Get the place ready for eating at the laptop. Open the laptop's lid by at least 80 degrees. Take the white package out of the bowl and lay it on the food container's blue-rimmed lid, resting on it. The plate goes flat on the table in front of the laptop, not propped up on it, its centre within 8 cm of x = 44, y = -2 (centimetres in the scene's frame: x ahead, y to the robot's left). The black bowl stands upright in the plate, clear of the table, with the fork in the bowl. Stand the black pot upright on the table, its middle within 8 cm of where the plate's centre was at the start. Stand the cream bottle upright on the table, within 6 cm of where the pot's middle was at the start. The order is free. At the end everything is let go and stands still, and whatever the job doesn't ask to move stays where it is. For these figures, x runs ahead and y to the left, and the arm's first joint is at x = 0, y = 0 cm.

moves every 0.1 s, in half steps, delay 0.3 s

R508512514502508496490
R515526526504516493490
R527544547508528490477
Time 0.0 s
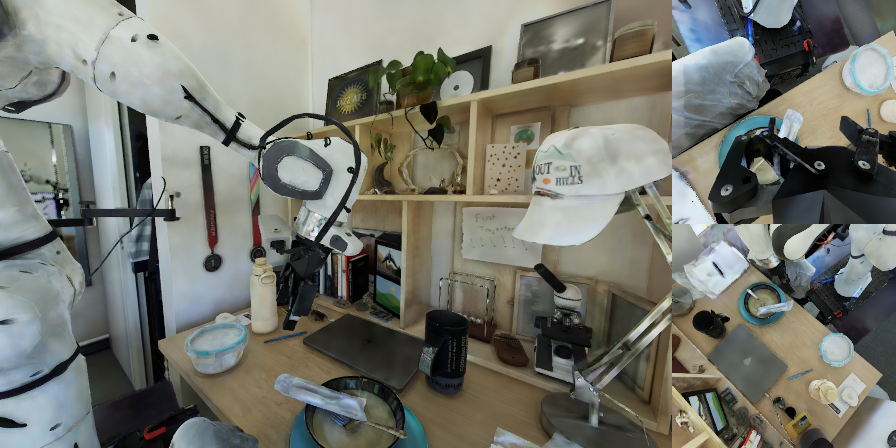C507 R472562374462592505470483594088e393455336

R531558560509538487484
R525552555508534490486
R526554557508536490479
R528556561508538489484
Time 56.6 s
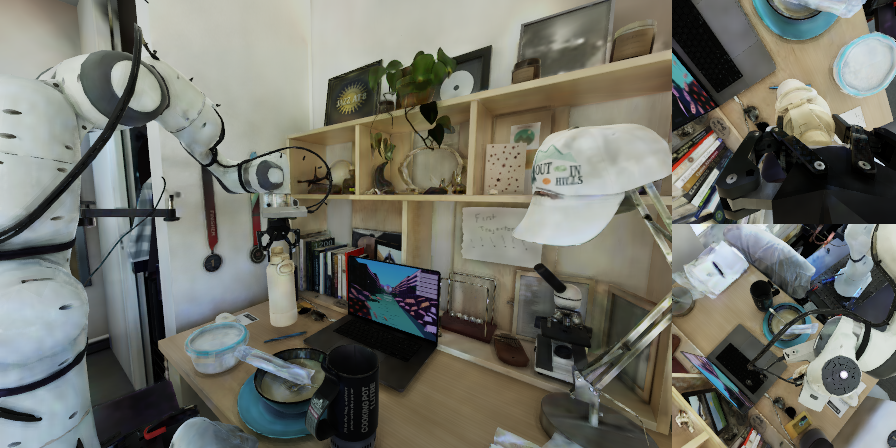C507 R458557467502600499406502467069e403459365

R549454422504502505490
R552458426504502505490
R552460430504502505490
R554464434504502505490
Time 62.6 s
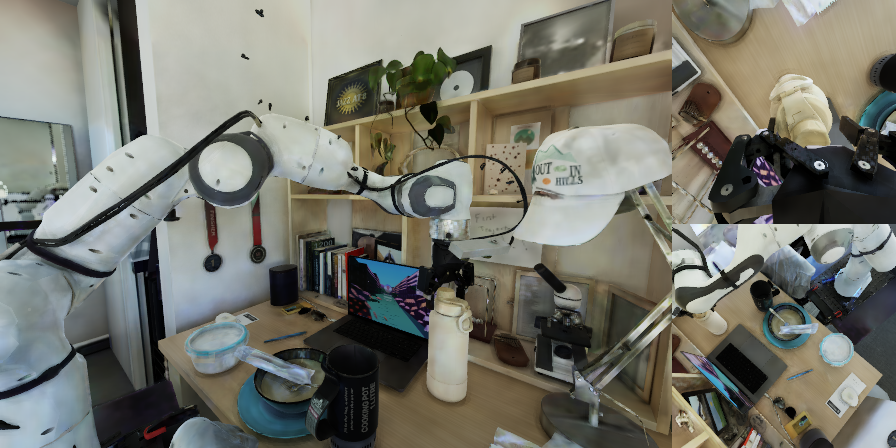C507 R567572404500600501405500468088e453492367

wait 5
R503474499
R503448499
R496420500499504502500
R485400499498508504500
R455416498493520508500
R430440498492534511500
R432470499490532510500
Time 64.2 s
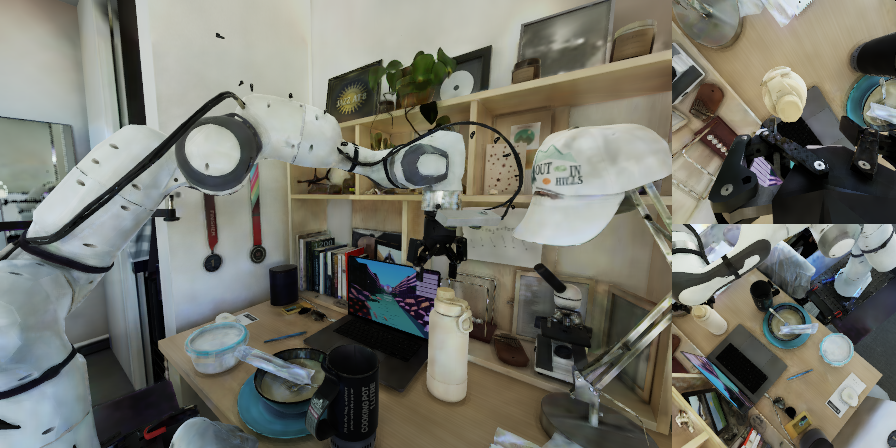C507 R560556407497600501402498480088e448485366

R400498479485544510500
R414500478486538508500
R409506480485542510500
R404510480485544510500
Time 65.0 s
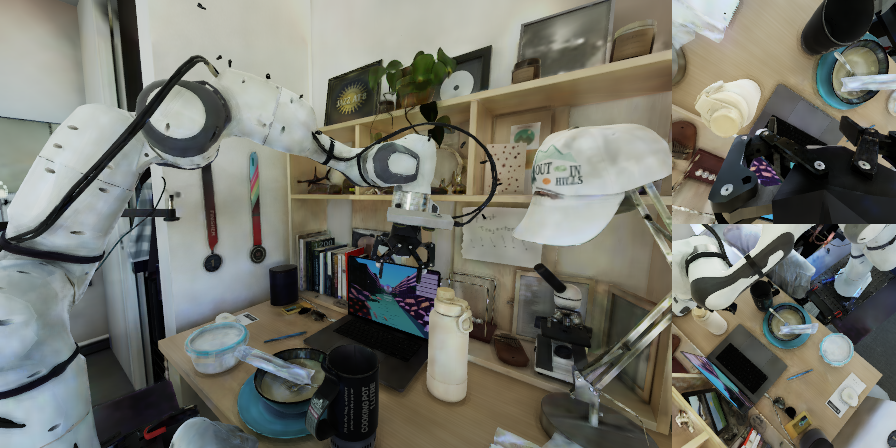C507 R536558408486599496402486517088e436473365

R421518486487540507500
R417522489487544507500
R431520489491540504500
R426524494491542504500
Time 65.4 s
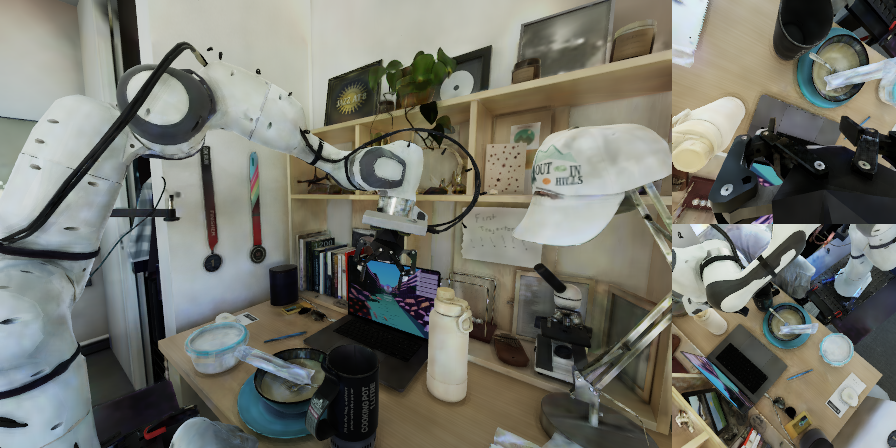C507 R524560407480598494407483533088e430469364

R421528494492546507500
R432522495493540505500
R428526495493542505500
R425528496490544506500
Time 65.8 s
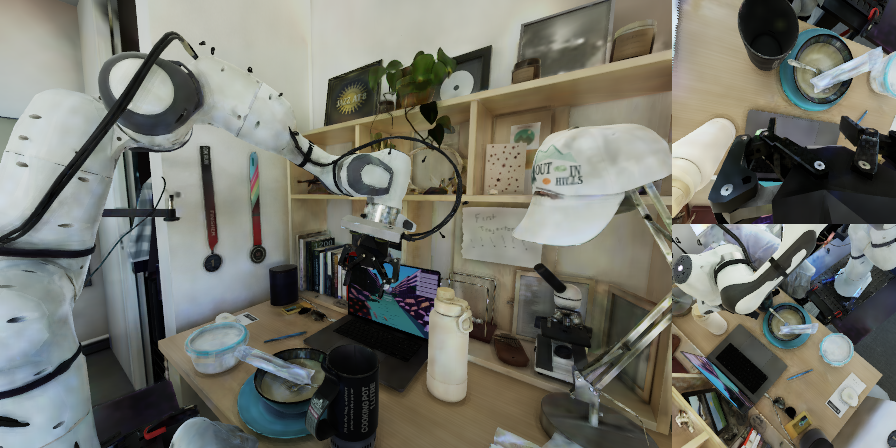C507 R513565407474596494416481551088e426466362

R434524496491540504500
R429526496491542504500
R424528497491546504500
R434522496493540505500
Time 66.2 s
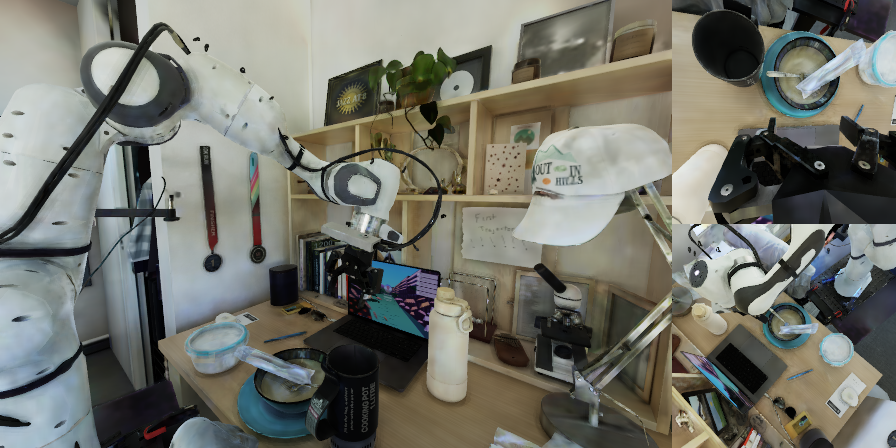C507 R502570407469595495427480565088e422464361

R429524496493542505500
R427524496492546507500
R437520498493540505500
R431522497490542506500
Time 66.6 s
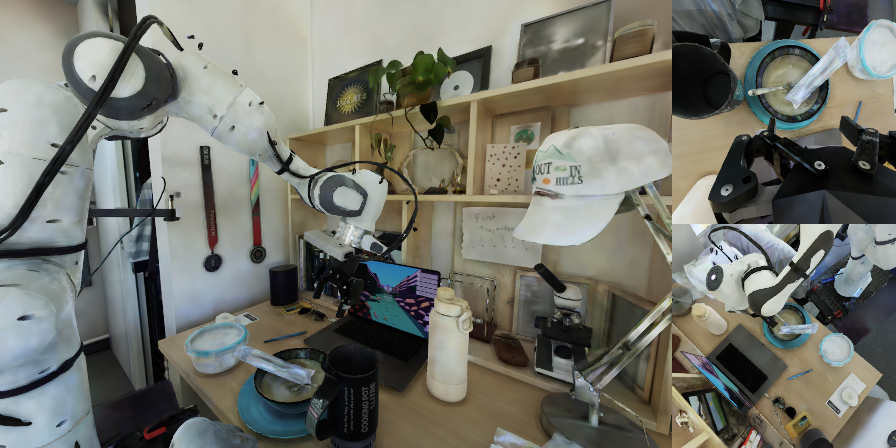C507 R491575408465594497440480578088e418462359

R428526499490546506500
R436520500491540504500
R431524501493542505500
R427524501492546507500
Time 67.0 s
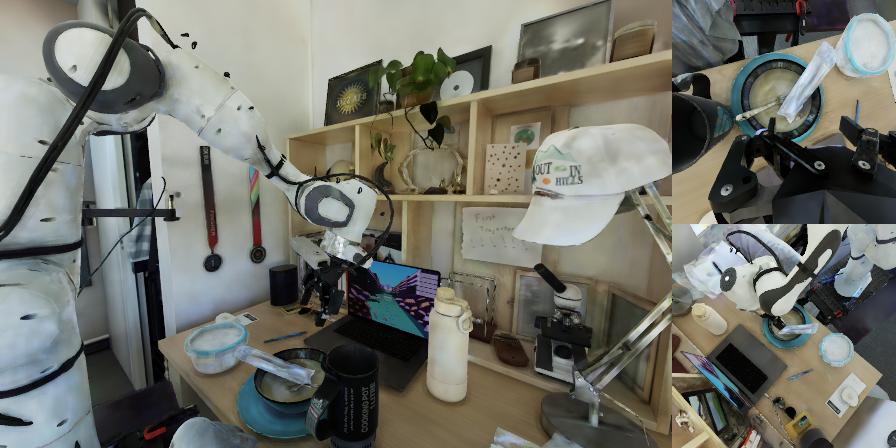C507 R479580408460592501459481589088e414460356

R437518502493540505500
R440518501491538504500
R446514503492536502500
R451512505494534503500
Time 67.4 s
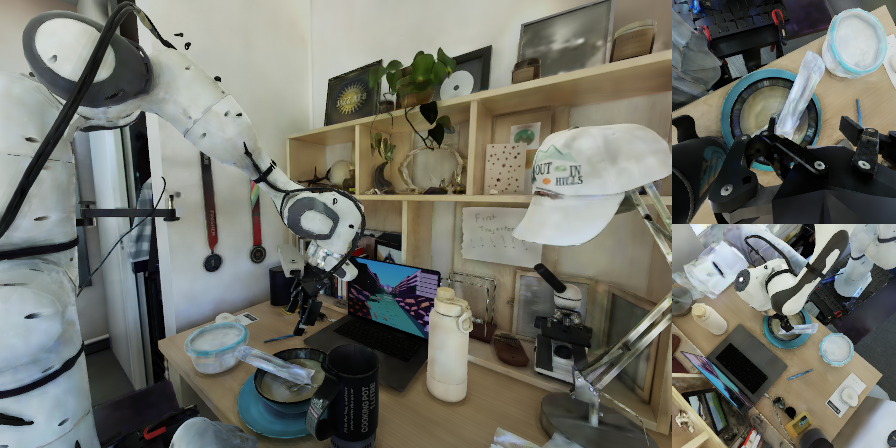C507 R469584408457590505474483595088e411458354

R458508507494530503500
R472504505496524503500
R478500506495520502500
R483500507497518501500
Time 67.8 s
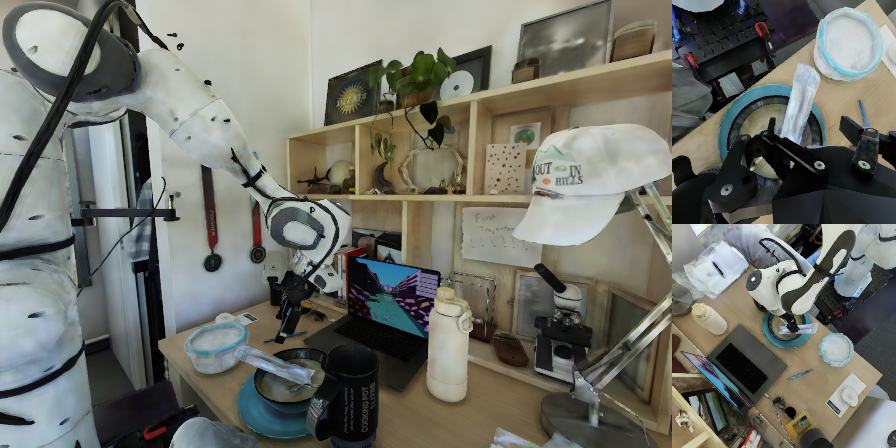C507 R461588408455589508488485598088e408457352

R485498508497518501500
R486498508497516501500
R486498508496516500500
R486498508496516500500
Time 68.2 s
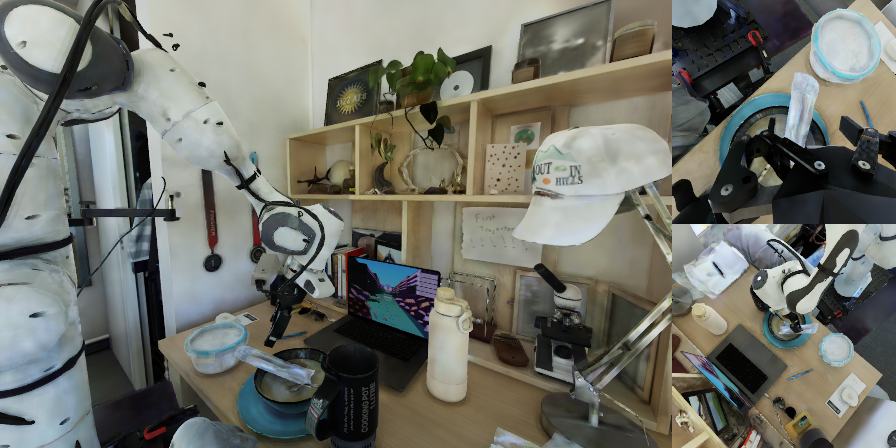C507 R457590407455589510496486599088e406457351

R491498509497514501500
R495494509497512501500
R502492508498510499500
R505490507498508499500
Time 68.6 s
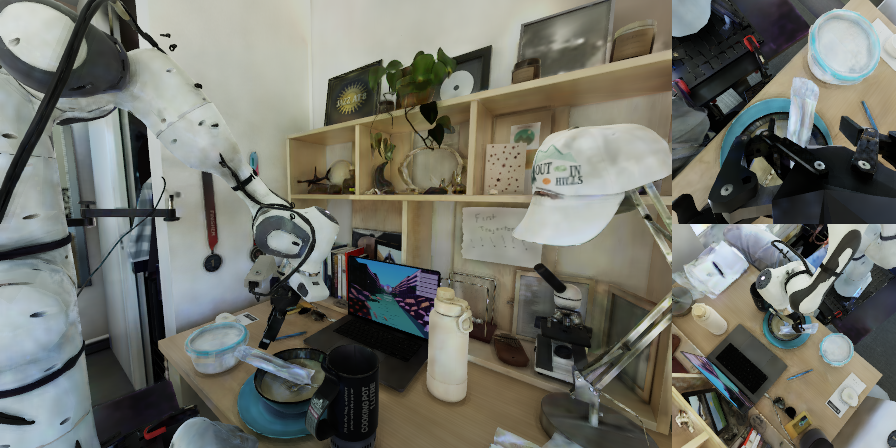C507 R454591407455588511500487599088e405456351

R507490508498506499500
R506490510498506499500
R505492507
R505494507
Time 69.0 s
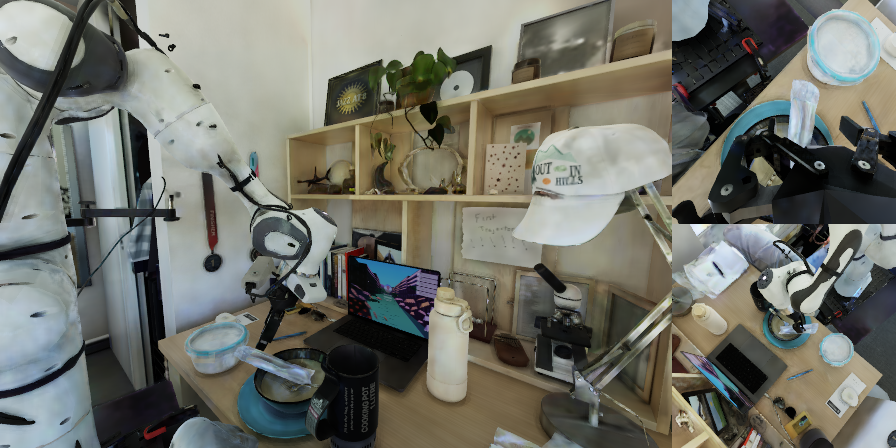C507 R454591407455588512501488599088e405456350

R504496505
R505498503
R504500502
R504500500
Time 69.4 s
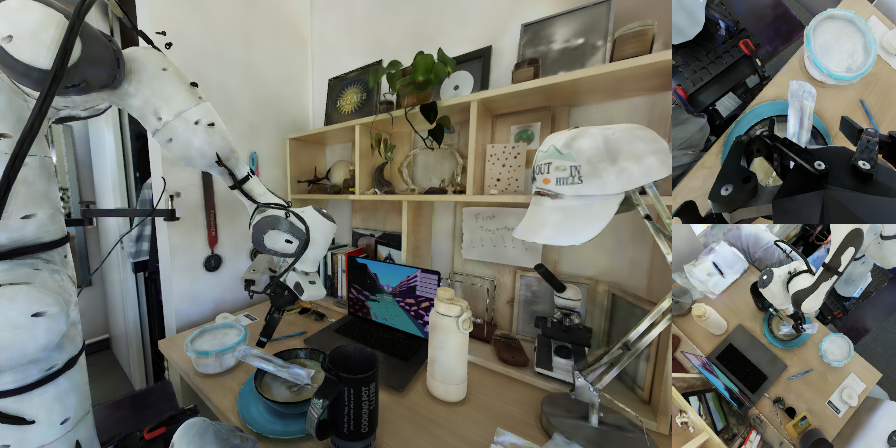C507 R454590408455589512503488599088e404456350

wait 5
R490522501
R479540505
R469560506499502502500
R462574507
R469560503
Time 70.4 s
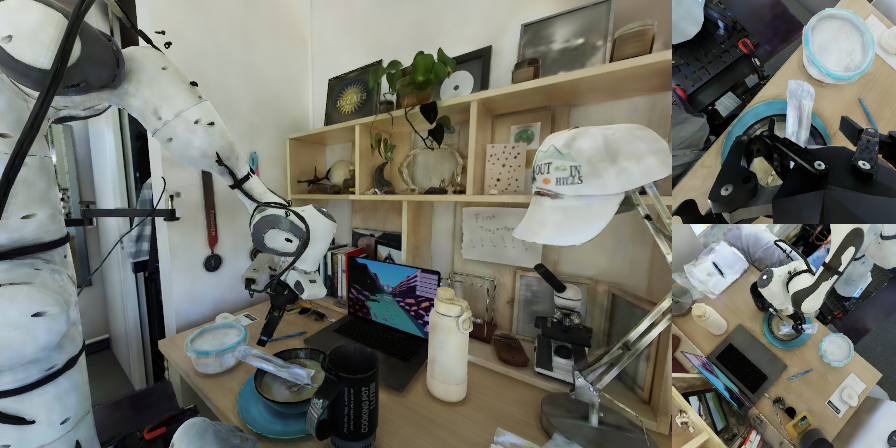C507 R454590409455589512504488599088e405456351

R471556503
R476548503
R476546503
R478538502
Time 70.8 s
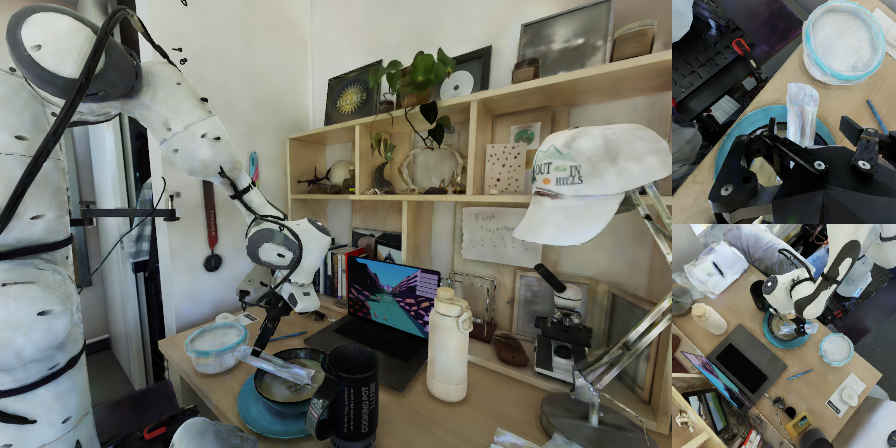C507 R450599410454588512506490599088e407457354

R479534500
R481530501
R482528499
R482528499504498497500
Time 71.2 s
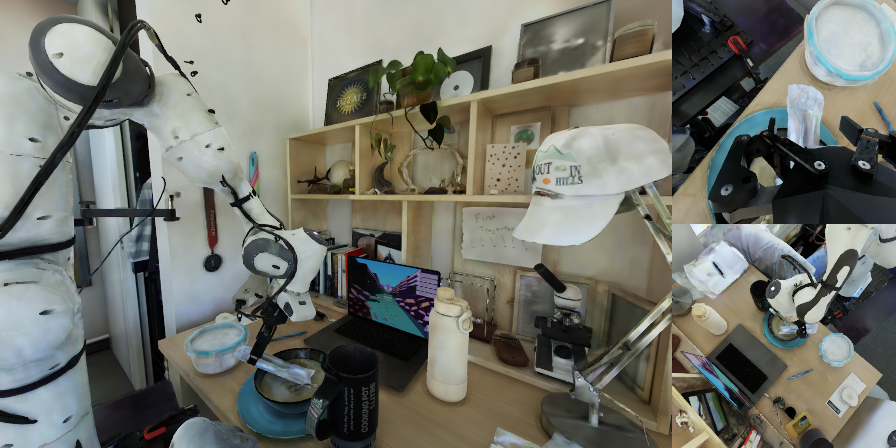C507 R448603411454588512507490599088e409458357

R482528499
R482528499
R483526498
R486520497501496498460
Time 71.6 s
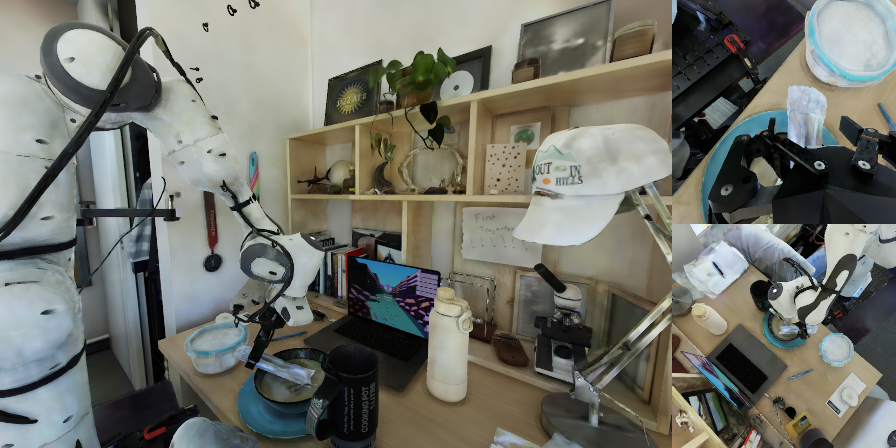C507 R446606411455588513507489599088e410459358

R489514496501496498460
R490510497502496496460
R492508498504496497460
R492508498504496497460
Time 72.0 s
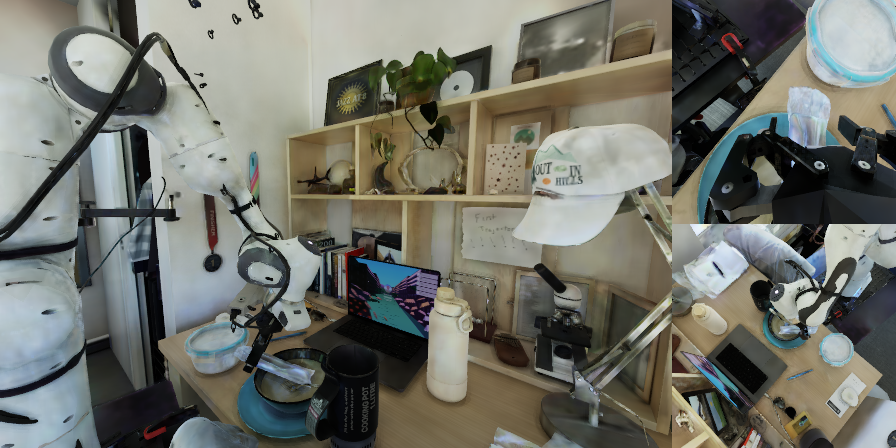C507 R445608411455588513508490599075e411459359

R491508495503496499460
R493506496501496498460
R496504495500498500460
R496504495500498500460
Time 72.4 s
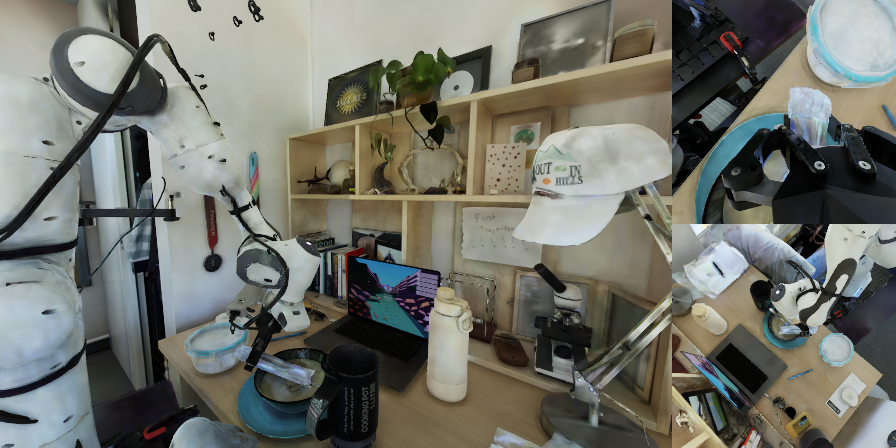C507 R445609412455589513507489599053e411459360

R496502495
R496502495
R496502495
R496502495
R497502496
R497502496
R497502496
R497502496
R497502496
R497502496
R497502496
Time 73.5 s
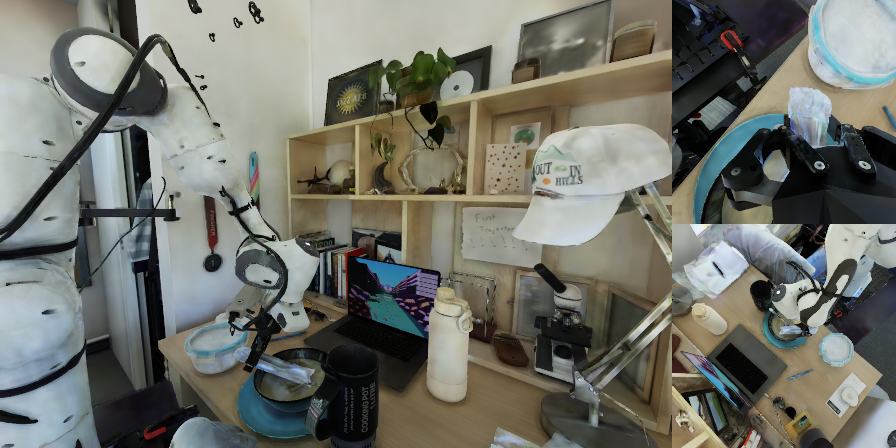C507 R445609412455589513506488599053e411459360

R497502496
R497480496
R497460496
R495436497
R493418496
R475410504496502498490
R459410512493502496490
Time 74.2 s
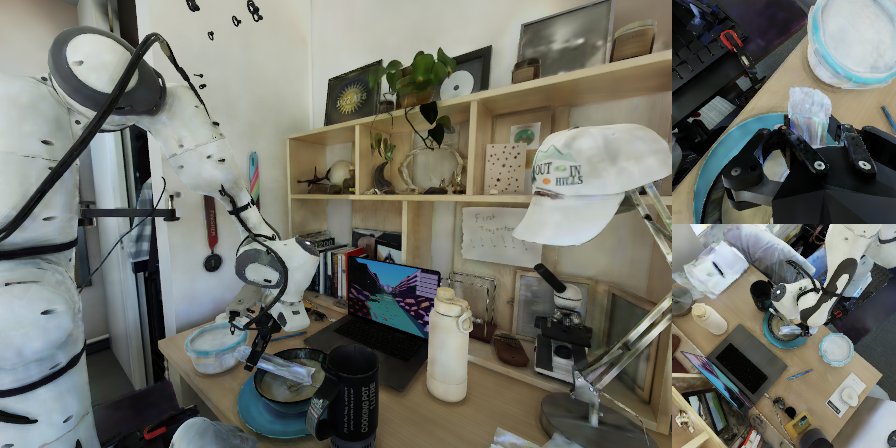C507 R445607412456589513505487599053e409459358

R434432521488502493490
R418452528485502490490
R413468530485502490490
R415480531484502487490
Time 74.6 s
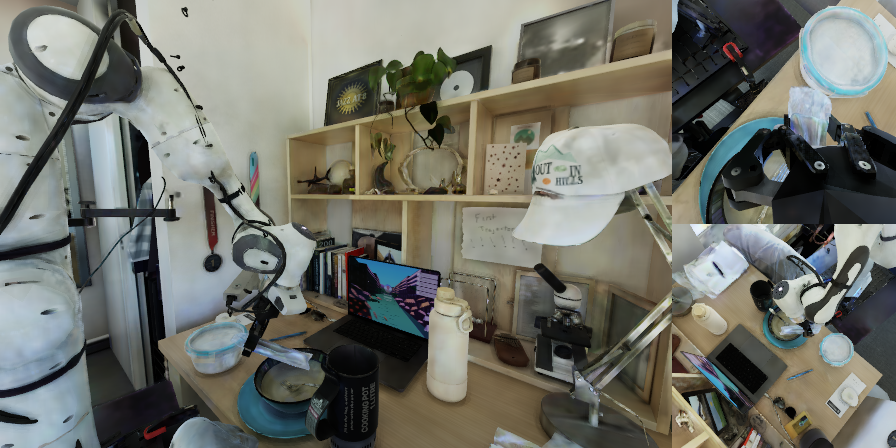C507 R441598415457589513504488599053e403456353

R418484533485502485490
R425486532485504485490
R426484535485504485490
R427484538485504485490
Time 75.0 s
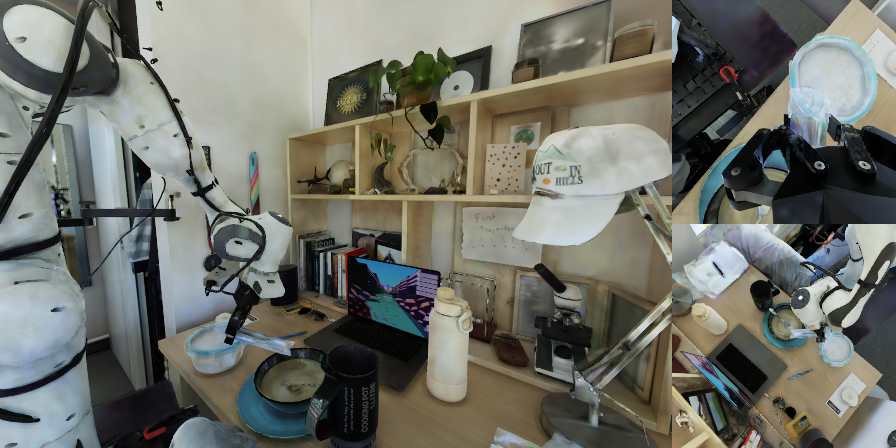C507 R427596421460592507503494600053e396455350

R430484537487504486490
R429484539488504484490
R428484540488504484490
R430484541488504484490
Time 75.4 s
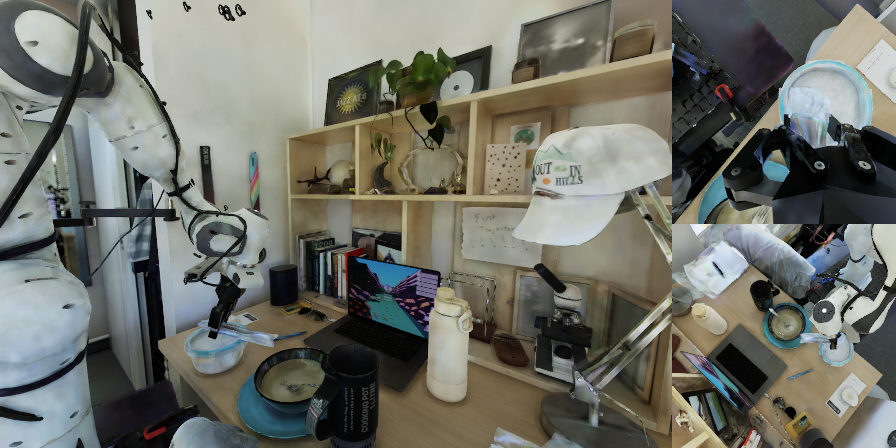C507 R414596427465594501502500600053e392455350

R436486542487504486490
R446488541489504487490
R461492538491504491490
R478508531494504494490
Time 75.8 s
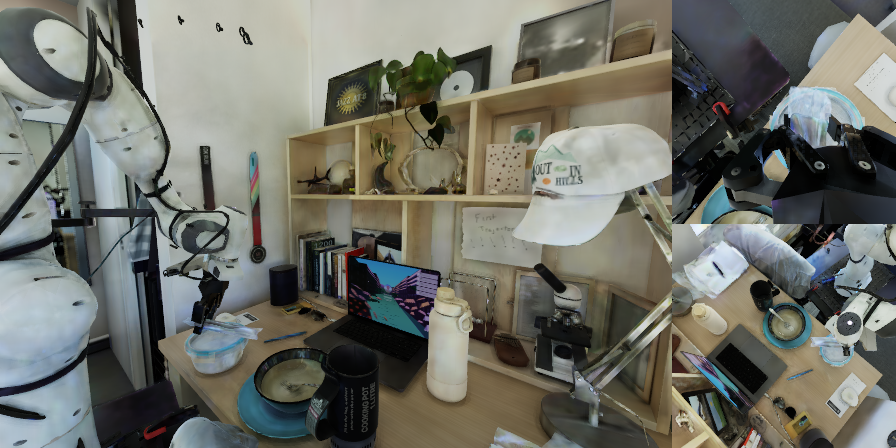C507 R402595432471596496502505600053e390455351

R491518525496504495490
R500524521495504497490
R503524515495504497490
R502522513
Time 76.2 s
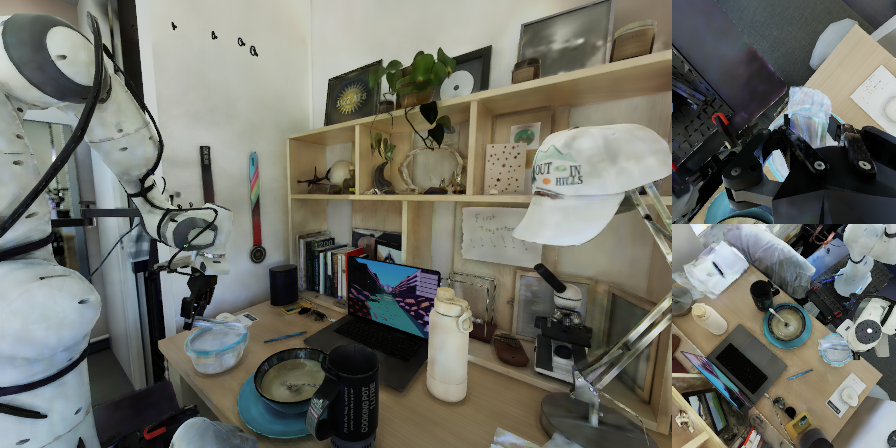C507 R396596435474596494503507600053e389455352

R502518513
R502514513
R501514510
R501512510
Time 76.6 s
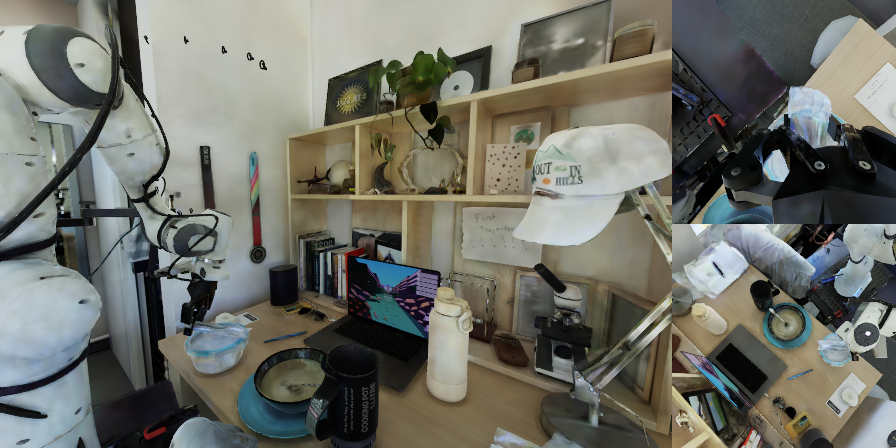C507 R396600435475596493503508600053e390456356

R502506508496502498514
R502502508496502498512
R501498510499502497512
R503498511499502497507
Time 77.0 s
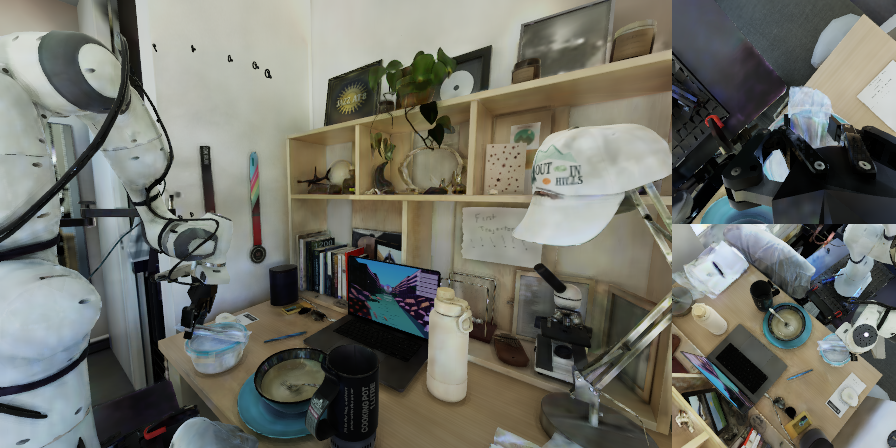C507 R396602435475596493503508600053e391456358

R503498511
R502498508
R502498508
R503498506
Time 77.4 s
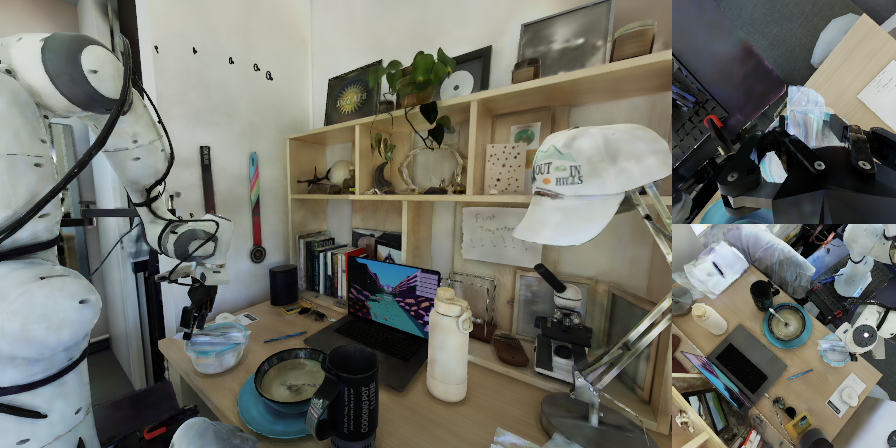C507 R396602435475597493503508600065e392456358

R503498504
hold
hold
hold
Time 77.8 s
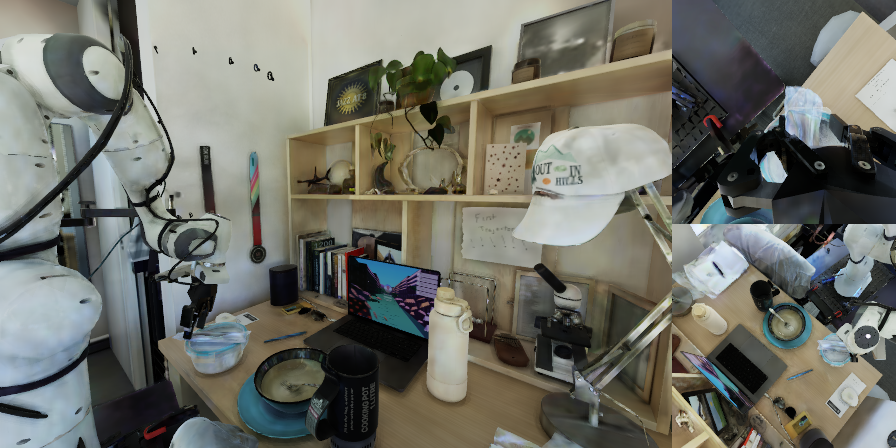C507 R396602436476597493504508600065e392456359

hold
hold
hold
R501478498
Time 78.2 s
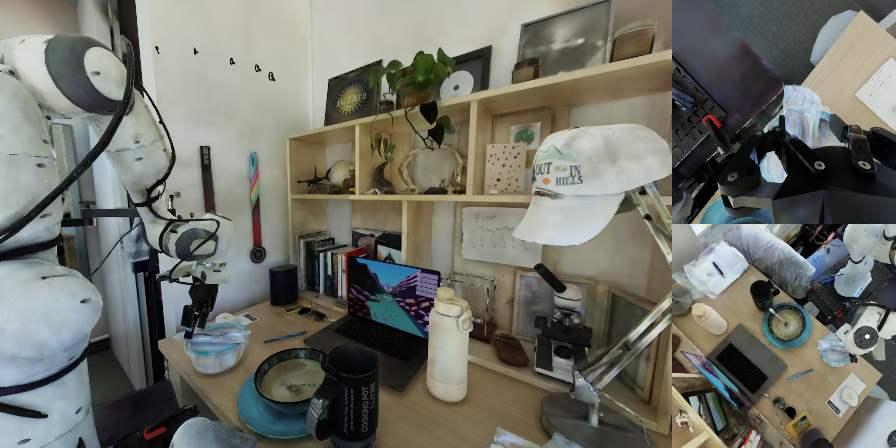C507 R397602436476597493505508600065e392456359

R504460500
R512438500
R519422499
R542418493501500498513
R563420489501500498513
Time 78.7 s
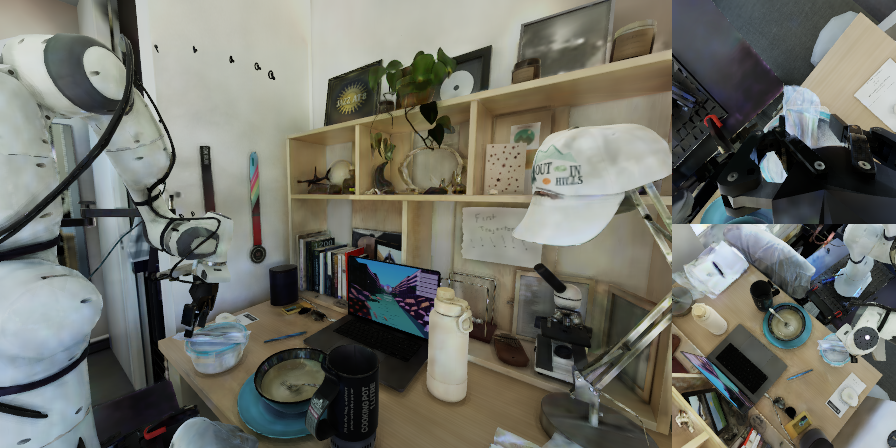C507 R397600437475596492504509599065e391456357

R575434484501500498520
R572450485500500500511
R560462485500498500510
R548472487
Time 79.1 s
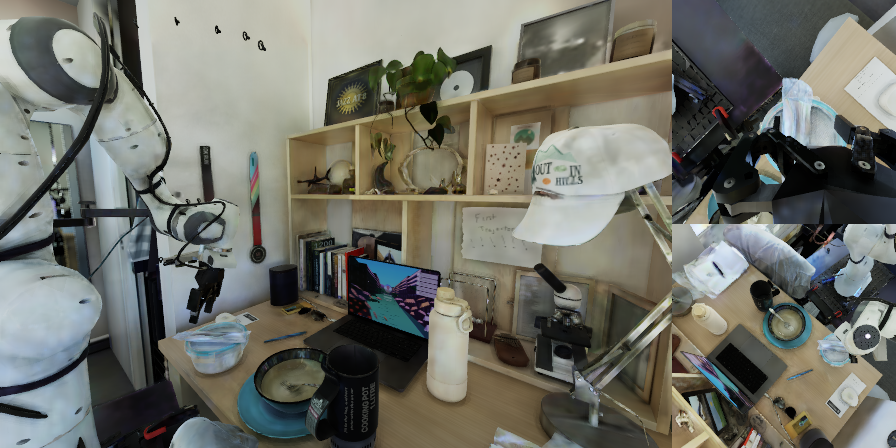C507 R404590437476597492505509599078e390455352

R531480489
R524480490
R521482491
R521482491
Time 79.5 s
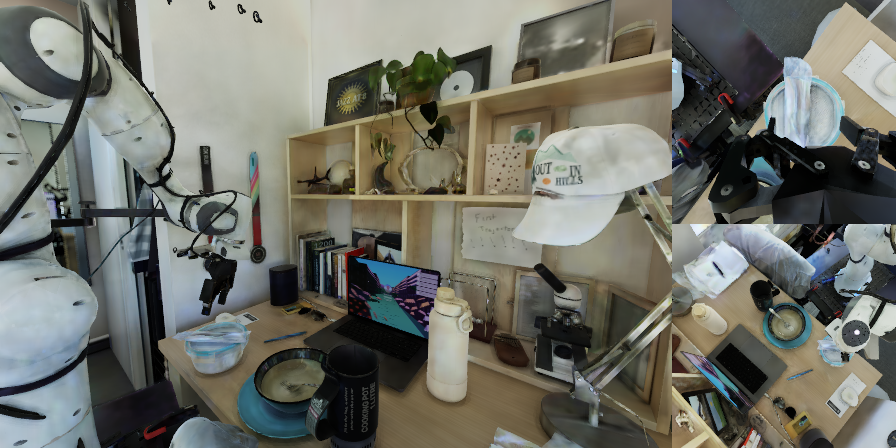C507 R413586436476597492506510599088e390455350

R521482491
R521482491
R521482491
R518482492
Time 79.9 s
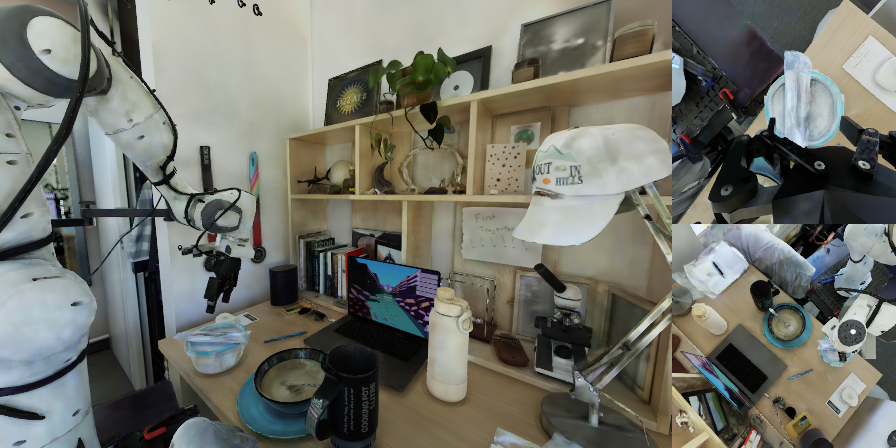C507 R415585436476597492506510599088e391455350

R513484493
R508486493
R504490493
R502490492
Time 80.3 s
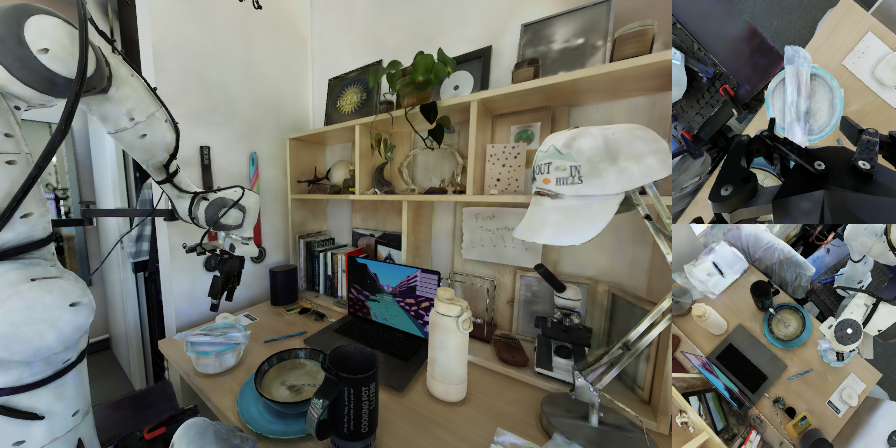C507 R417584436476597492506510599088e391455350

R502490492
R502492492
R500492496
R497496496
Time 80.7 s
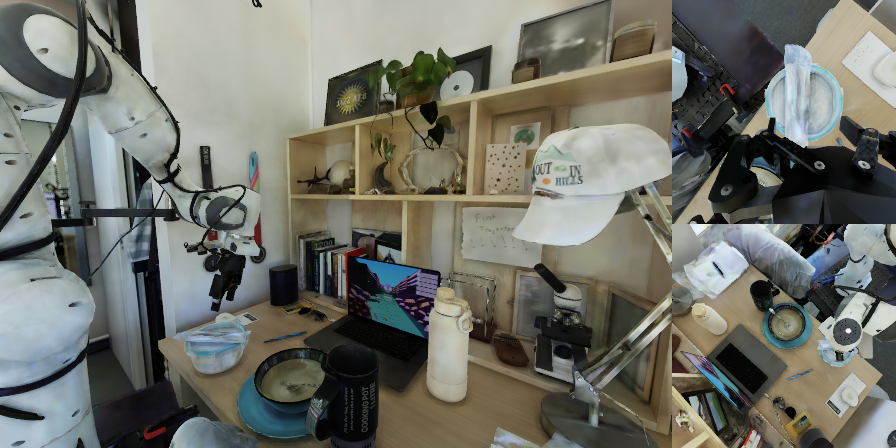C507 R418583436476597491505510599088e391455350

R496498498
R494502499
R494504499
R496504498
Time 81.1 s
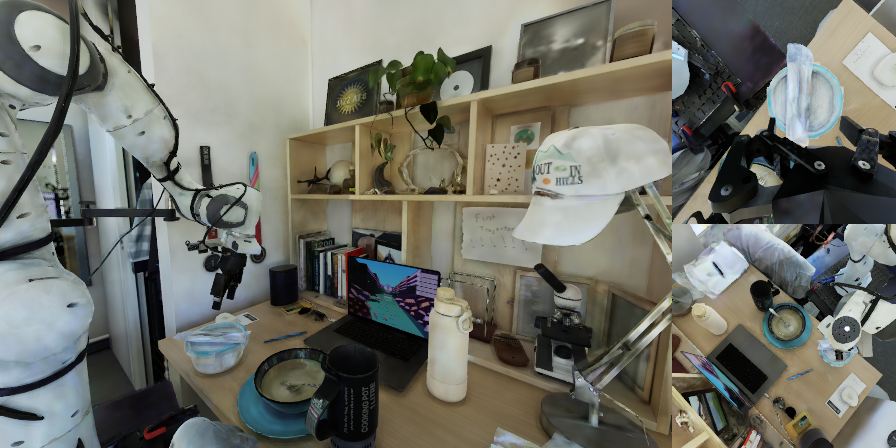C507 R419582435476597492504509599088e390455349

R496504498
hold
hold
hold
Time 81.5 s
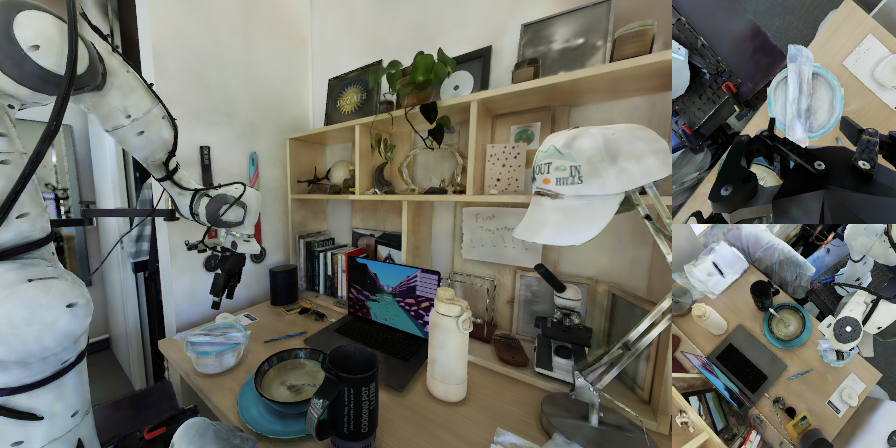C507 R418582435476597491503510599088e390455349

hold
hold
hold
hold
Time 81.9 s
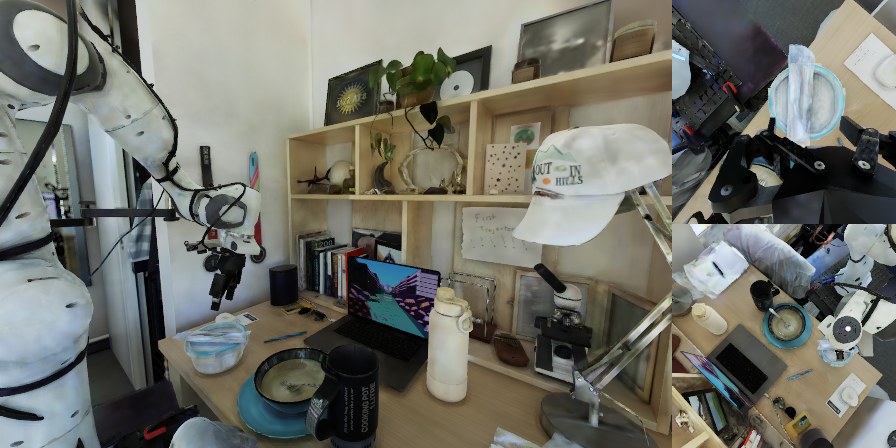C507 R418582435476597491503510599088e390455349

hold
hold
hold
hold
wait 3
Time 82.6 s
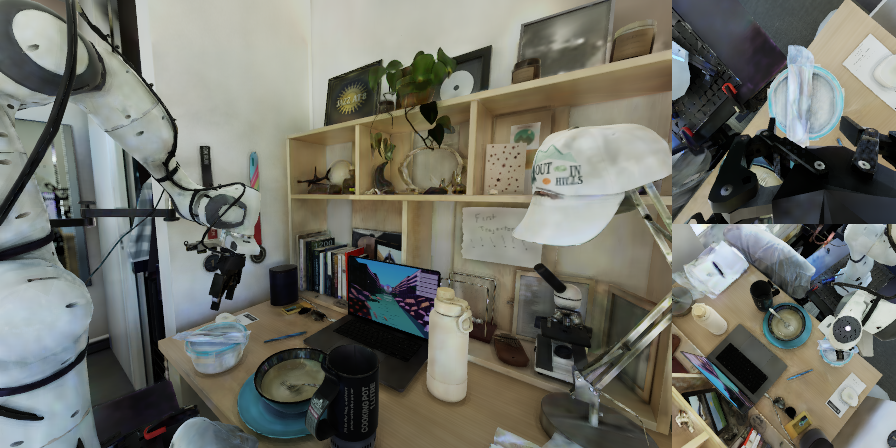C507 R418582435476597492504509599088e390455348

hold
hold
hold
hold
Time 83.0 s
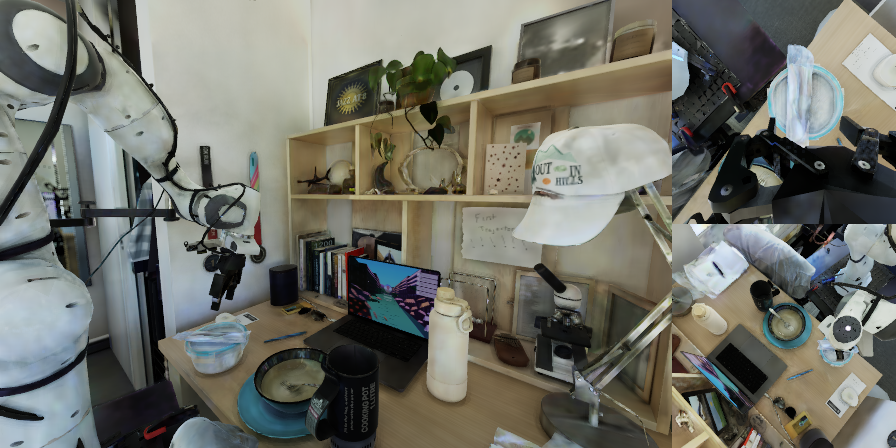C507 R418582435476597492504509599088e390455348

done
